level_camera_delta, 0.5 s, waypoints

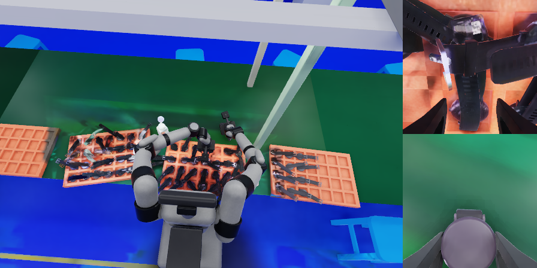R 179 1272 720, -22 77 60, 94 0 35, 43. L 54 1237 518, -2 99 -12, -100 -1 9, 43. Camera 1303, 2 89 46, 100 -2 0

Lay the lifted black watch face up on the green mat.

R499504500500500501489 L499513501500501500501
